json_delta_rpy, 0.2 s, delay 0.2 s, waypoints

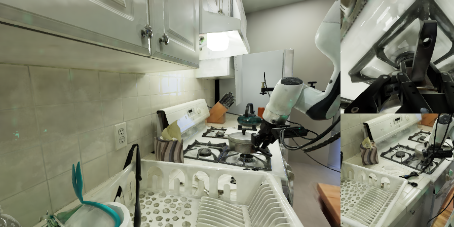R 343 -335 70, 26 -31 -91, 76 65 0, 38. Camera 366 525 373, 46 -87 -16, -89 -46 -4

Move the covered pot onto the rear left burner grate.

{"arm": {"position": {"x": 16.7, "y": -13.9, "z": -17.1}, "rotation": {"roll": -0.4, "pitch": -0.4, "yaw": -0.5}, "grip": 0.42}}
